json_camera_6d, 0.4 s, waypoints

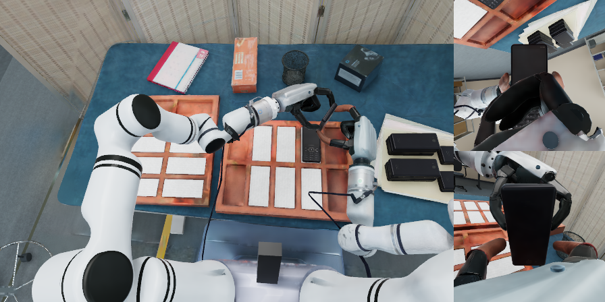R 270 -76 786, -73 -49 47, 58 -82 4, 65, tips -6 81 134, -13 139 147, -18 83 83, -33 84 73, -48 86 62. L 251 -89 762, 81 58 7, 58 -81 4, 54, tips 11 86 127, 27 131 147, 33 80 94, 46 78 77, 62 74 66. Camera 889, -12 -44 -89
{"right": {"position": [0.270, -0.076, 0.786], "rotation": [-0.366, -0.306, -0.879, 0.577, -0.815, 0.044], "gripper": 0.065, "thumb": [-0.006, 0.081, 0.134], "index": [-0.013, 0.139, 0.147], "middle": [-0.018, 0.083, 0.083], "ring": [-0.033, 0.084, 0.073], "little": [-0.048, 0.086, 0.062]}, "left": {"position": [0.251, -0.089, 0.762], "rotation": [-0.082, -0.012, 0.997, 0.582, -0.813, 0.038], "gripper": 0.054, "thumb": [0.011, 0.086, 0.127], "index": [0.027, 0.131, 0.147], "middle": [0.033, 0.080, 0.094], "ring": [0.046, 0.078, 0.077], "little": [0.062, 0.074, 0.066]}}

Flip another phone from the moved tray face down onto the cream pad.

{"right": {"position": [0.269, -0.077, 0.786], "rotation": [-0.367, -0.308, -0.878, 0.578, -0.815, 0.044], "gripper": 0.060, "thumb": [-0.006, 0.081, 0.133], "index": [-0.013, 0.138, 0.147], "middle": [-0.018, 0.083, 0.083], "ring": [-0.033, 0.084, 0.073], "little": [-0.048, 0.086, 0.062]}, "left": {"position": [0.253, -0.089, 0.760], "rotation": [-0.078, -0.014, 0.997, 0.582, -0.812, 0.035], "gripper": 0.032, "thumb": [0.011, 0.086, 0.127], "index": [0.027, 0.131, 0.147], "middle": [0.033, 0.080, 0.094], "ring": [0.046, 0.078, 0.077], "little": [0.062, 0.074, 0.066]}}
